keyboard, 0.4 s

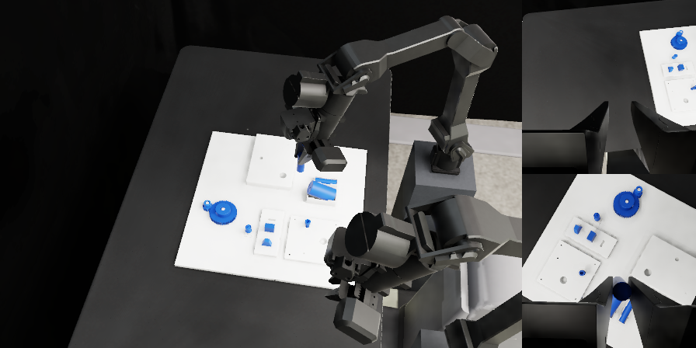R 84 925 771, -35 93 -12, -32 0 95, 12. L 112 802 413, -55 82 14, 27 1 96, 22. Camera 1096, 0 79 62, 100 0 0

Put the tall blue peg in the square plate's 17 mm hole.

R> d11 f42 s46 q7 x6 L> x1
